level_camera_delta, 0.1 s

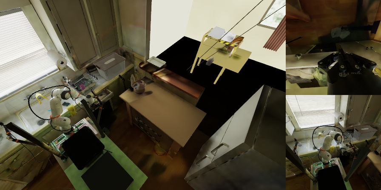R -770 1759 1162, -5 100 2, -71 -2 -71, 0. Camera 1649, 0 77 64, 100 0 0

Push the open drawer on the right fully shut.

R506506515503499499499
